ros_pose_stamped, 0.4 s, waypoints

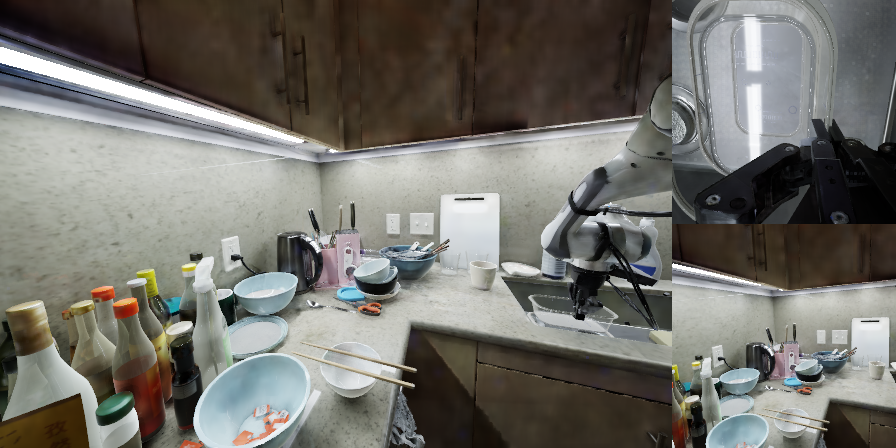R 346 -569 155, 6 -11 -99, -49 86 -13, 5. Camera 261 405 571, 79 -59 -15, -60 -80 -5
pose: {position: {x: 0.3462, y: -0.5690, z: 0.1547}, orientation: {x: -0.254, y: 0.965, z: -0.062, w: 0.016}}
gripper: {position: 0.0047}

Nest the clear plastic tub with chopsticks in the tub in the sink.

pose: {position: {x: 0.3467, y: -0.5757, z: 0.1427}, orientation: {x: -0.253, y: 0.964, z: -0.076, w: 0.022}}
gripper: {position: 0.0001}
